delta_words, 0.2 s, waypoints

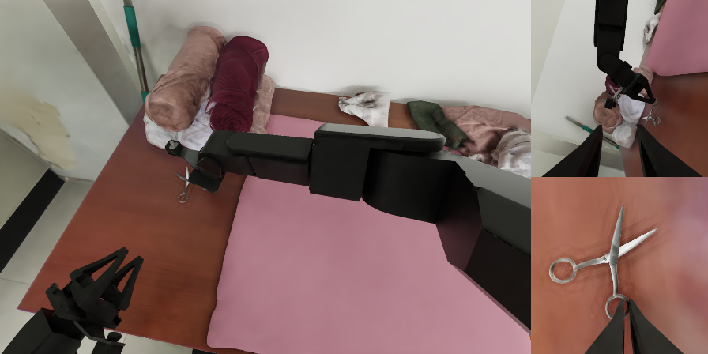R -150 529 298, -36 93 13, 33 0 94, 5. L -227 412 80, 55 -2 84, 29 94 -17, 34. Base. Camera 567, 0 86 51, 100 -1 0

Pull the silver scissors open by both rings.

R left 1 down 6 away 4 tipaway 0 close 5 L right 1 up 4 near 3 tipnear 1 tipright 1 open 1 B500500500
